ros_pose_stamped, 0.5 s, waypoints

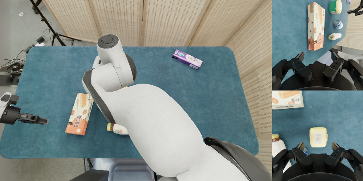R 569 109 131, 0 0 -100, 99 -13 0, 85. L 337 434 129, -6 -76 -64, -1 -64 76, 85. Camera 263 -1 839, 36 2 -93, 8 -100 1
right_pose: {position: {x: 0.5686, y: 0.1092, z: 0.1306}, orientation: {x: -0.752, y: -0.659, z: 0.002, w: 0.001}}
right_gripper: {position: 0.0850}
left_pose: {position: {x: 0.3370, y: 0.4343, z: 0.1292}, orientation: {x: 0.907, y: -0.016, z: -0.027, w: 0.421}}
left_gripper: {position: 0.0849}

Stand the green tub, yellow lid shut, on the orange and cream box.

right_pose: {position: {x: 0.5691, y: 0.1101, z: 0.0288}, orientation: {x: -0.746, y: -0.666, z: 0.001, w: -0.003}}
left_pose: {position: {x: 0.3371, y: 0.4340, z: 0.1295}, orientation: {x: 0.906, y: -0.015, z: -0.027, w: 0.422}}
left_gripper: {position: 0.0850}
